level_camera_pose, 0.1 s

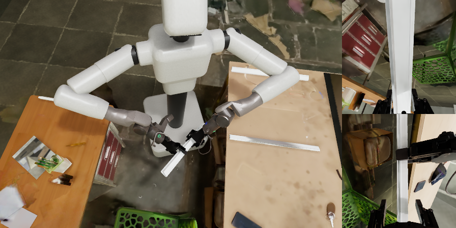R 50 1037 241, 68 64 -36, 67 -74 -6, 54. L 106 1068 304, -51 83 -23, 70 24 -67, 35. Camera 1151, 0 92 40, 100 0 0
R513759310568564464567426494054 L526767326449583477570524433035

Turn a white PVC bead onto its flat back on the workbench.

R513759310568564464567426494011 L526767326449583477570524433000
